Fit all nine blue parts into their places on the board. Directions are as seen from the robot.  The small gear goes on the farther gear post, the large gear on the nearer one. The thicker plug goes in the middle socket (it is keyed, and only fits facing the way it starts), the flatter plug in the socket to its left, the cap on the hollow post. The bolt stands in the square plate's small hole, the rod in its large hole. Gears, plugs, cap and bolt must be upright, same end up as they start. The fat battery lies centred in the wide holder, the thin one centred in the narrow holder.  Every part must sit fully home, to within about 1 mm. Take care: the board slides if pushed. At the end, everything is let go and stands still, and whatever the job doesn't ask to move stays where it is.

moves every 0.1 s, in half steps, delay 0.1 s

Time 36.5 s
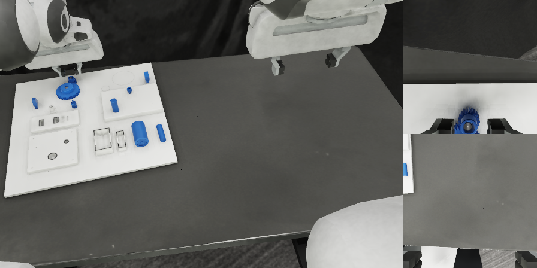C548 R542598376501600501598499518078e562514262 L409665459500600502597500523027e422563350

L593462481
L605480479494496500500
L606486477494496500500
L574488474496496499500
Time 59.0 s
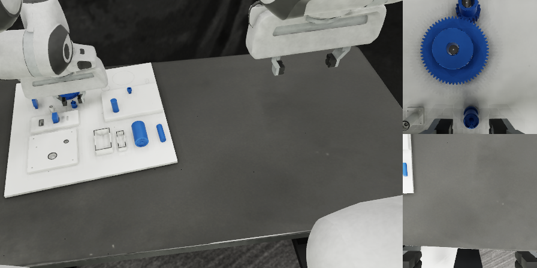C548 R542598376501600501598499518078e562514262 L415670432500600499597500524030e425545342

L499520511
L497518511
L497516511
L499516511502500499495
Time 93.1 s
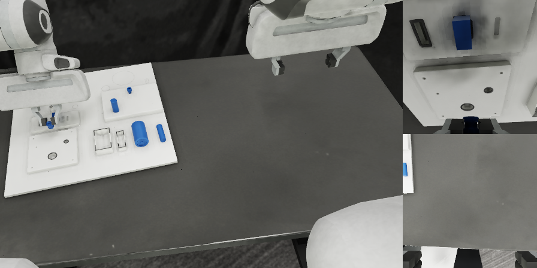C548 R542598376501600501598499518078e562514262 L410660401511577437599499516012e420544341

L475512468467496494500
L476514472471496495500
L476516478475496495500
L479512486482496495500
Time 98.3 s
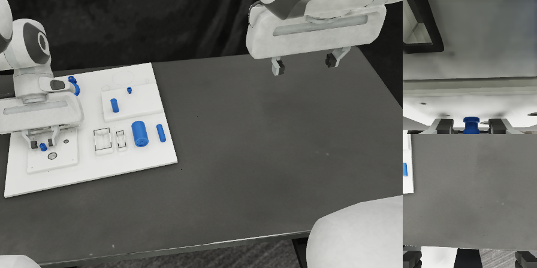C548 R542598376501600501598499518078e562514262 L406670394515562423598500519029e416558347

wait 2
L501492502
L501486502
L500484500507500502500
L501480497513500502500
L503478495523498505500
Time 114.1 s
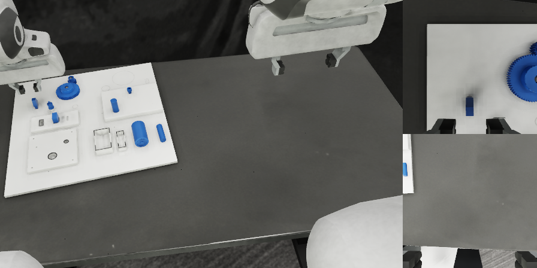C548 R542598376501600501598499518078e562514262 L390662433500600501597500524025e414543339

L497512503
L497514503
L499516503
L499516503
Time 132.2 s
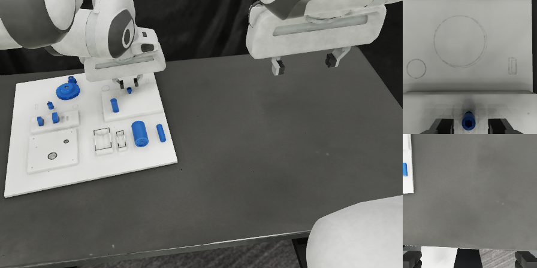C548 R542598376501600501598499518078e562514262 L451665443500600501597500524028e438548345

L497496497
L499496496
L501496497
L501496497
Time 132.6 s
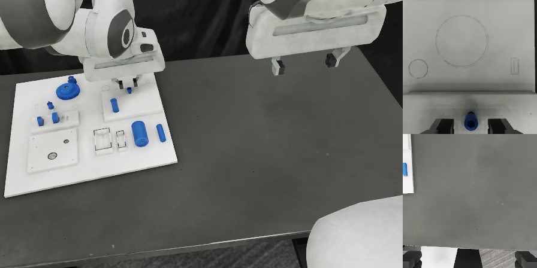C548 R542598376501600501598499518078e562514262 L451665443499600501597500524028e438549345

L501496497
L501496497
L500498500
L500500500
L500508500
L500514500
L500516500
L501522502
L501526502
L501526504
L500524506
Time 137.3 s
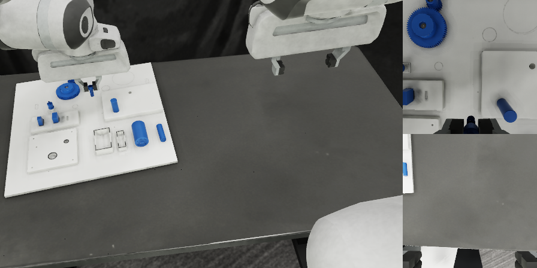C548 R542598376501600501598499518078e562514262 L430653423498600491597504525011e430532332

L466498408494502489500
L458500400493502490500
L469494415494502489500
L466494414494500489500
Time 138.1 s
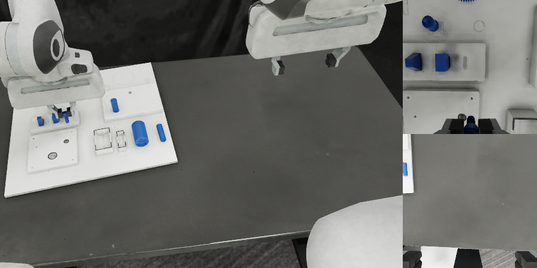C548 R542598376501600501598499518078e562514262 L418658408500599486597503524011e426528328

L498514454499502492500
L502514461499500492500
L504512467499500492500
L504512472499500492500
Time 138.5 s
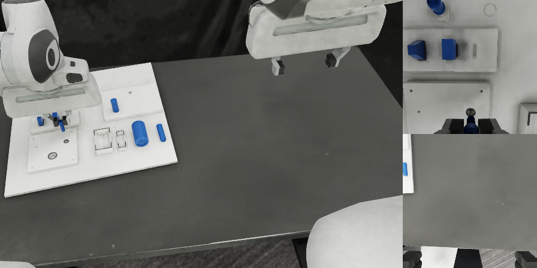C548 R542598376501600501598499518078e562514262 L417661404500599485597503524011e425528328

L505514475499500492500
L503516478499500492500
L503516478499500492500
L504516480502500493500
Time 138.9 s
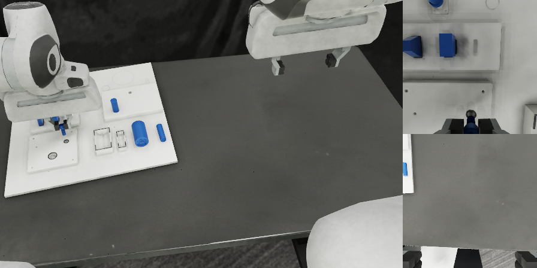C548 R542598376501600501598499518078e562514262 L417664403501599484597503524011e425529329

L504510480502500493500
L504504480500500494500
L503498478499500492500
L504496480500500494500
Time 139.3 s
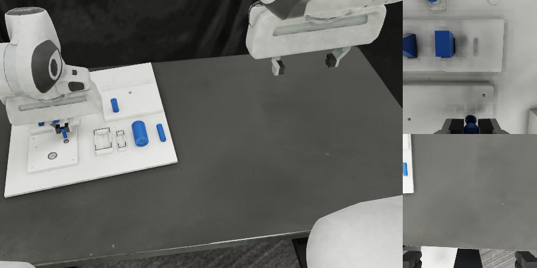C548 R542598376501600501598499518078e562514262 L417666403501599485597503524011e424530330

L504494480500500494500
L504494480500500494500
L502494480500500494500
L501492483
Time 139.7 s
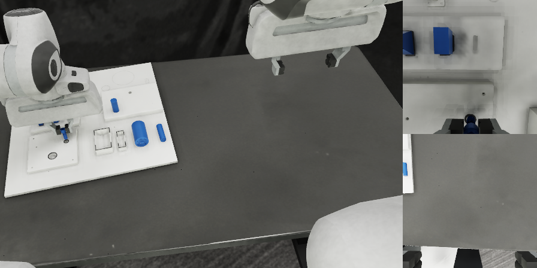C548 R542598376501600501598499518078e562514262 L417666403502599485597501524011e424530330

L500490487
L502488493
L501490497
L502494499
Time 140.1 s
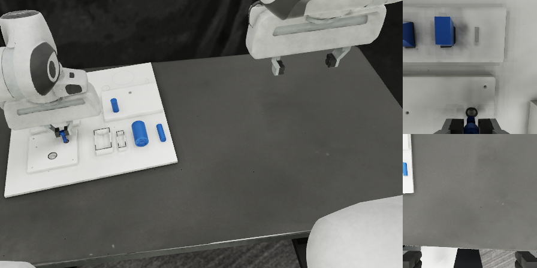C548 R542598376501600501598499518078e562514262 L417666401504599485597500524011e424529329

hold
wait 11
L499504503
L499506504
L499508504
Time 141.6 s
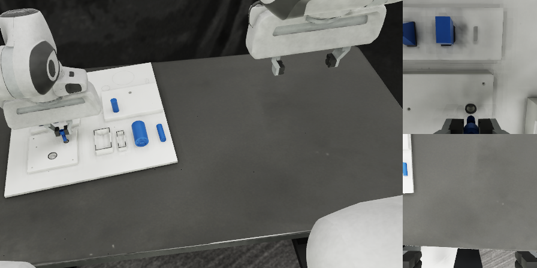C548 R542598376501600501598499518078e562514262 L417665400504599485597500524011e425529329

L499510504
L500510506
L499510509
L499508509
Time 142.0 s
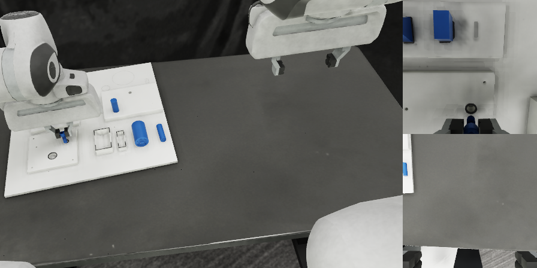C548 R542598376501600501598499518078e562514262 L418666400504599484597500524011e425529329

L499506511
L497504511
L497502511
L498502513
L499502511
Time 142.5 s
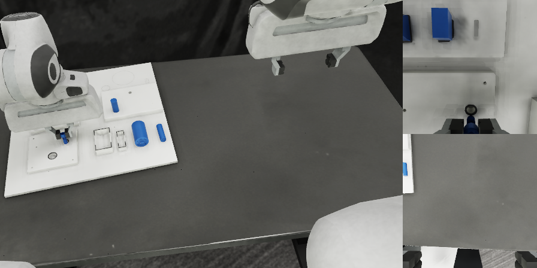C548 R542598376501600501598499518078e562514262 L418667400504599484597500524011e424530329

L498502507
hold
hold
hold
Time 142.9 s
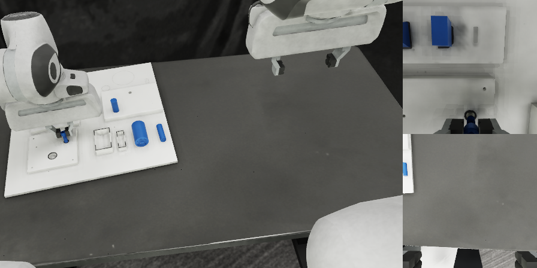C548 R542598376501600501598499518078e562514262 L417667401504599485597500524011e424530330

hold
L502502499
L502506499
L501508497
L501510497
L501510497
L501510497
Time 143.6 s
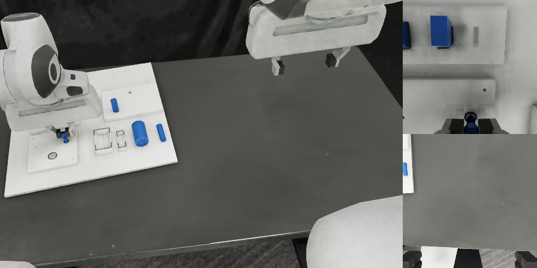C548 R542598376501600501598499518078e562514262 L417668401504599485597500524011e424530330

L502510499
L500510500
L501510502
L501510504
L499508504
L499508504
L501504502505502503500
L501504502509502503500
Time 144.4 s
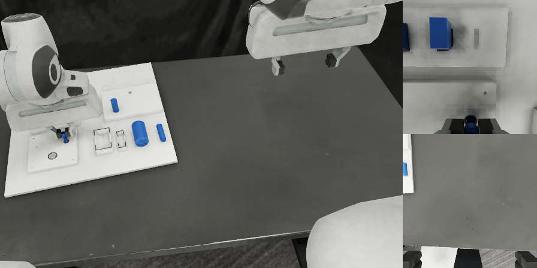C548 R542598376501600501598499518078e562514262 L417668402504599485597500524011e424531331

L501504497516502505500
L503502495523502507500
L504502492526502509500
L503502491526502509500
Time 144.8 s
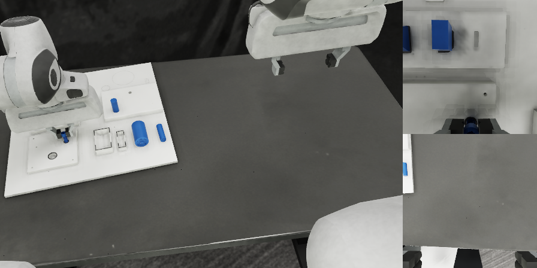C548 R542598376501600501598499518078e562514262 L417668402503600494597499525011e424530330

L505502488528502510500
L505502488528502510500
L503504491520502510500
L504504492511502507500
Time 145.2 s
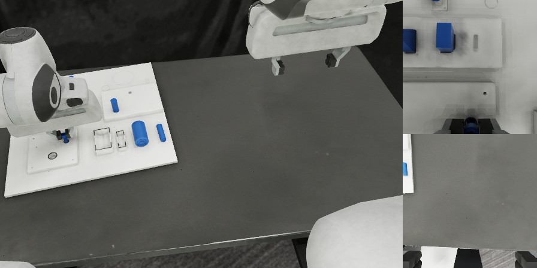C548 R542598376501600501598499518078e562514262 L417669401501600506597498524011e425529329

L503504495504500507500
L503506495
L503504495
L503504495
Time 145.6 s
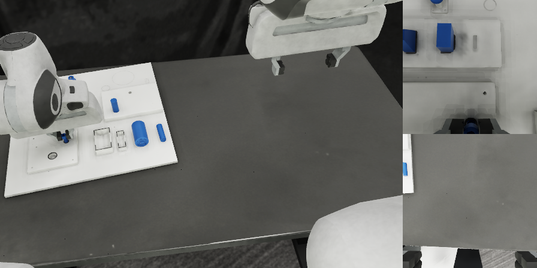C548 R542598376501600501598499518078e562514262 L417669401500600509597498524011e425529329

L503504495
L503504495
L503502495
L501502496
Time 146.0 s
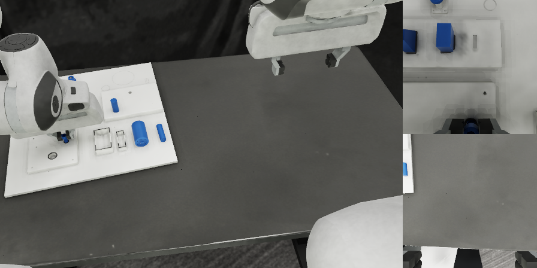C548 R542598376501600501598499518078e562514262 L417669401498599510597500524011e426529329

L501502496
L501502496
L501502496
L501500496
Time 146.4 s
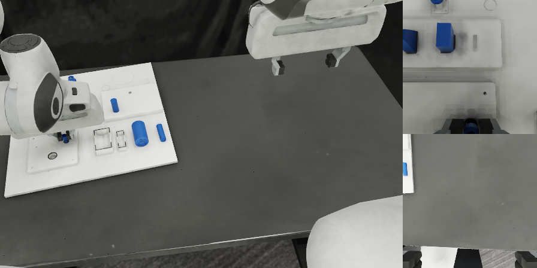C548 R542598376501600501598499518078e562514262 L417670401497599510597500524011e427530330

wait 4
L501500497497500499514
L501500497497500499514
L502498499497500499508
L499494504
L501492508
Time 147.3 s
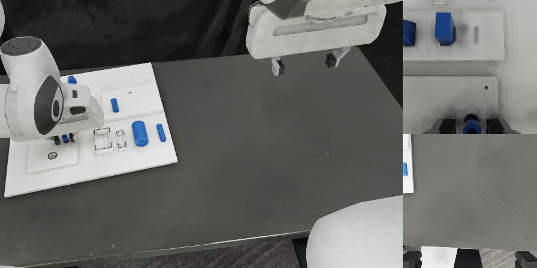C548 R542598376501600501598499518078e562514262 L417671400498600509597500524024e427530330

L501492508
L501492508
L499492509
L497476503
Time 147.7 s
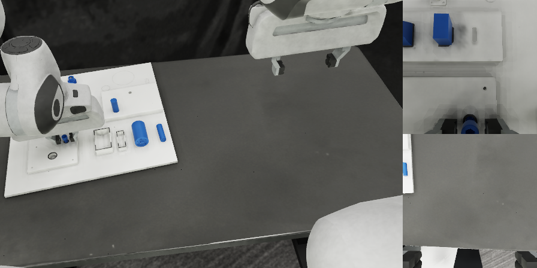C548 R542598376501600501598499518078e562514262 L418671400498600509597500524023e427530330

L497460499
L499438496
L503420497
L518424509
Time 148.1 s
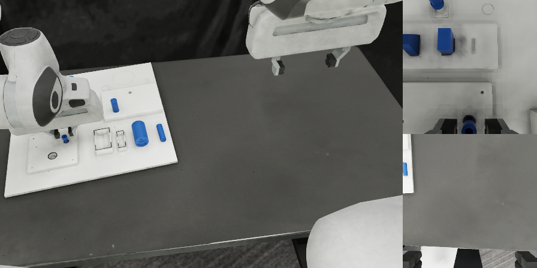C548 R542598376501600501598499518078e562514262 L418666402498600508597500524023e427527327

L533436519499500498500
L551456534497500499509
L564470549495500497509
L551486542
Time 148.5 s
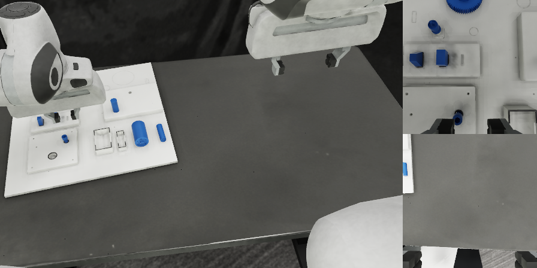C548 R542598376501600501598499518078e562514262 L422656406498600508597500524029e428523322

L555490548496500499500
L557496553494498500500
L544502545
L552504553496500499500
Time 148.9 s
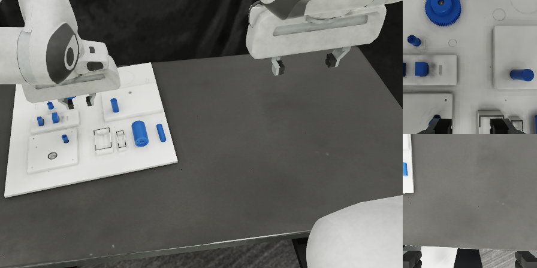C548 R542598376501600501598499518078e562514262 L430651412499600505597500524032e431523323

L557506560495500497500
L545510549
L548512552496500499500
L547514548496500499500
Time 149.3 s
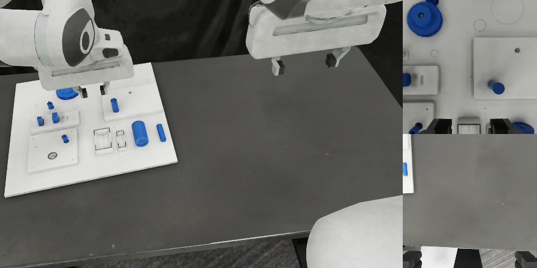C548 R542598376501600501598499518078e562514262 L437649418499600503597500524032e433525325

L543514543
L534528535
L525540526
L516548518497498499500
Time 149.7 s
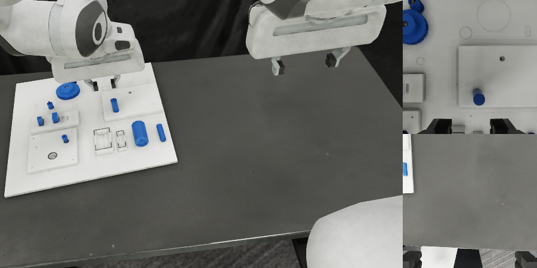C548 R542598376501600501598499518078e562514262 L442650423499600502597500524032e435528329

L513548515
L512536513
L512532513
L512528511
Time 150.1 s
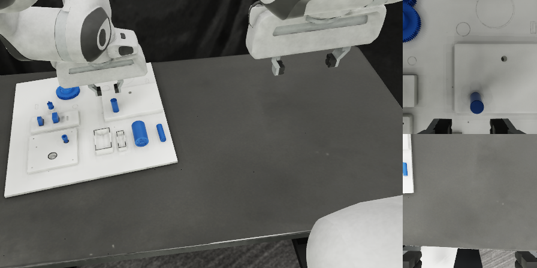C548 R542598376501600501598499518078e562514262 L442654424499600500597501524032e435531332

L512530511
L512532511
L512532511
L510528512
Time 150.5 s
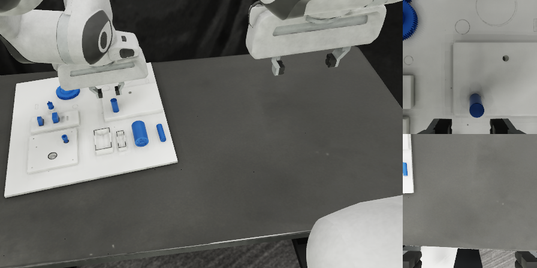C548 R542598376501600501598499518078e562514262 L443656424500600499597501524032e435532333

L510522512
L510518512
L509516510
L509516510
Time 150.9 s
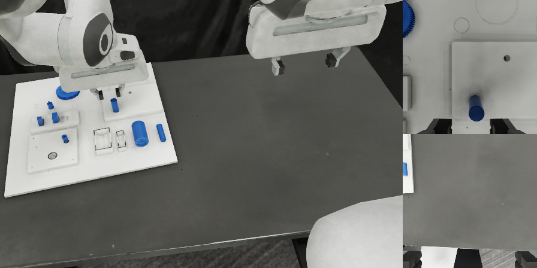C548 R542598376501600501598499518078e562514262 L443658425500600499597501524032e435533334

L509514508
L506512505
L501506504
hold
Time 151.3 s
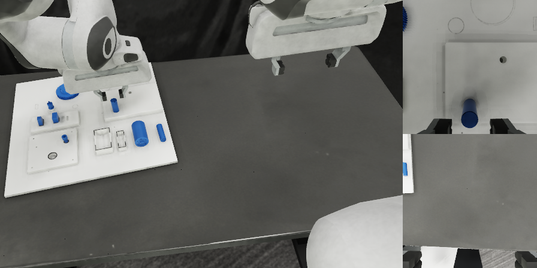C548 R542598376501600501598499518078e562514262 L444660426500600501597500524032e436534335

L496496501
L497496499
L499496498
L501498497
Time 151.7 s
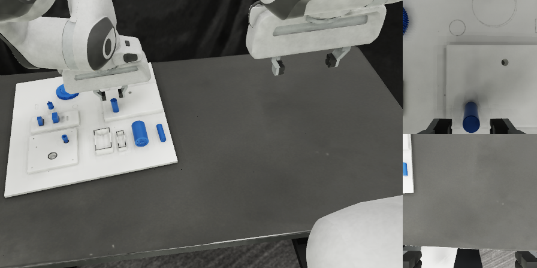C548 R542598376501600501598499518078e562514262 L444660426499600501597500524032e436535335

L501498497
L501498497
L501498496
L499498496
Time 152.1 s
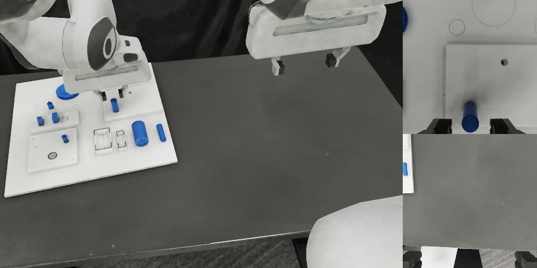C548 R542598376501600501598499518078e562514262 L444660426500600501597500525032e436535335

L499498496
L499500498
L498502501
L498510501
L498518501
L500522500
L500526500
L501528502
L499530504
L499526504
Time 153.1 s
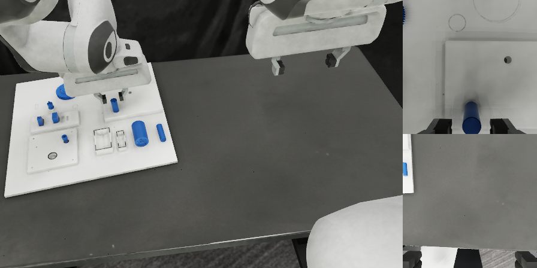C548 R542598376501600501598499518078e562514262 L444662425500600500597500525032e436536336

L500524506
L501520508
L501516508
L501512508
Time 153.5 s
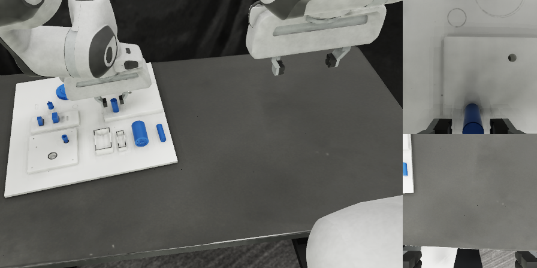C548 R542598376501600501598499518078e562514262 L444664425500600500597500525032e436537337

L501510508
L501510508
L501510508502502499495
L501508508500502500495
L500506506500502500491
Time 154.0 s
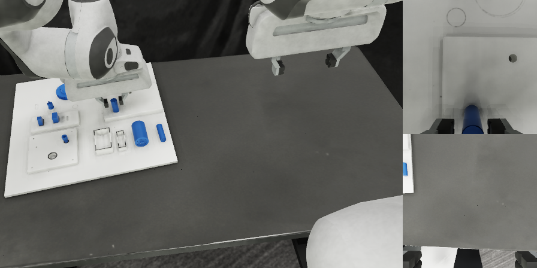C548 R542598376501600501598499518078e562514262 L444665425500600500597500525026e436537337

L500504506500502500491
L501502502500502500491
L500500500500502500493
L500500500500502500495
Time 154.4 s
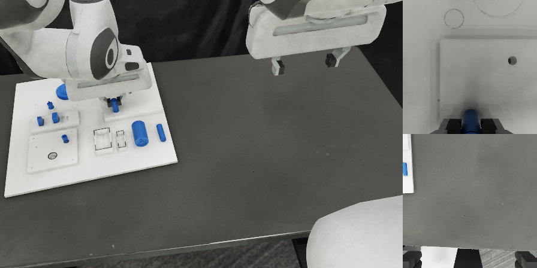C548 R542598376501600501598499518078e562514262 L444666426500600501597500524016e436538338

L500500500500500500495
L500500500500500500506
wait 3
L499488496
L498476494
L498458492
L498438492
L494420487
